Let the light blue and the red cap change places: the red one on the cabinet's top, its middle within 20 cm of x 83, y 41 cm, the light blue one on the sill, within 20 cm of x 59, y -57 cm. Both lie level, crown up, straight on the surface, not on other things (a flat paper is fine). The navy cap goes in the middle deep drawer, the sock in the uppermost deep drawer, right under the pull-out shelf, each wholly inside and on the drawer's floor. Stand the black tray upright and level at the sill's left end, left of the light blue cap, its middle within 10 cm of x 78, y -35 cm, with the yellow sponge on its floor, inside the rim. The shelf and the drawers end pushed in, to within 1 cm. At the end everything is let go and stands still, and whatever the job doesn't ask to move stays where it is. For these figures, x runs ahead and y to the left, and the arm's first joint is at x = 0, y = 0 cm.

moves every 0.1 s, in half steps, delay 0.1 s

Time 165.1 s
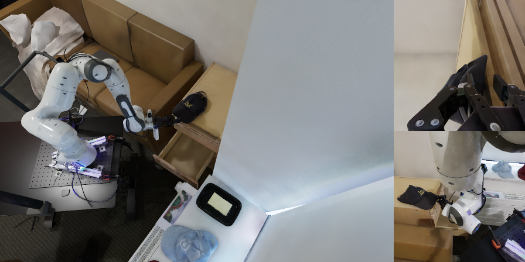C563 R476811427597514521486599498032e378687424

R498500496
R498500496
R498500496
R498494500500498498507
R502488502500498496507
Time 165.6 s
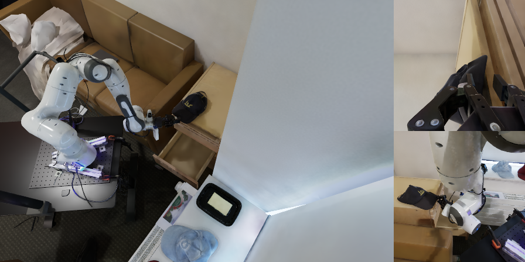C563 R475811427597514521486599497033e378687424

R506484510502498494511
R509480514502496492505
R511480521502496492500
R513484525500496494500
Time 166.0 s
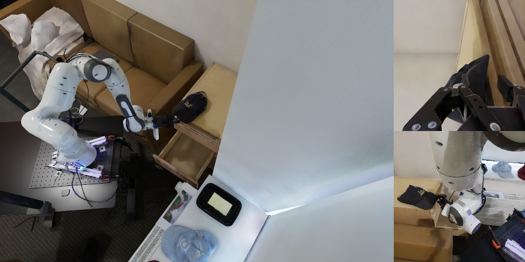C563 R476810427597514522487599498045e378687424

R513494525500496494489
R511500525500496496489
R507506518502496496480
R503510514500496498489
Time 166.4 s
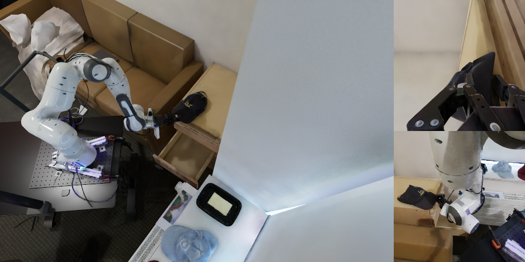C563 R477809429597512522488599498032e378687424

R503506512502498496484
R504502510502498494493
R506494510502498490490
R508486510503498486500
